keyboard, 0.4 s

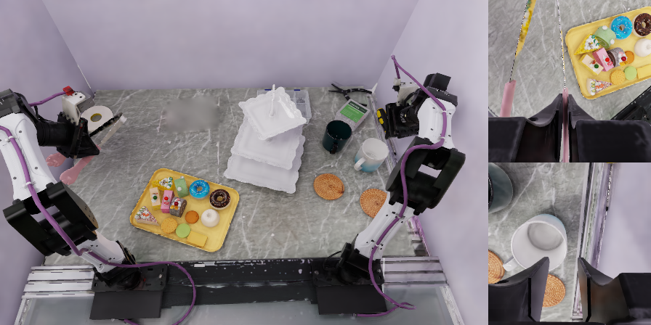R 486 787 596, -1 88 48, 99 -4 10, 37. L -382 684 460, 51 72 48, 80 -17 -58, 5. Camera 941, 1 85 53, 100 -2 0

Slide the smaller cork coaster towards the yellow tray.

R> a69 f41 s35 k5 q26 j1 z13 L> x5
